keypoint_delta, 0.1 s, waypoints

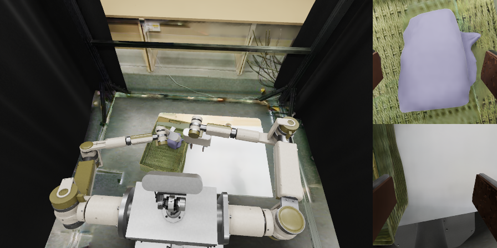R 67 1098 520, 5 100 -2, 97 -6 -24, 65. L -89 1225 661, 17 93 33, 89 0 -45, 84. Camera 1304, 0 85 53, 100 0 0

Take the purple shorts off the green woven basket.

R500500500505500498496500501 L504529503501499500501499501
